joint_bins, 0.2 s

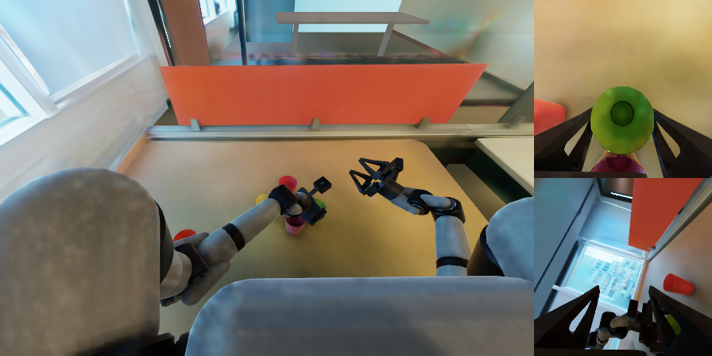R joints 7 19 27 -93 71 68 -50, 536 -234 243, 64 74 22, 32 0 -95, 76. L joints -12 11 -47 -93 2 45 -18, 493 -118 80, 33 -58 -74, -87 -50 1, 74. Torso joints 698. Base. Camera 64 61 683, 70 -1 -72, -1 -100 0

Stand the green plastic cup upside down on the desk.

128 128 129 126 130 129 131 217 126 133 130 108 138 142 129 195 128 128 128 128
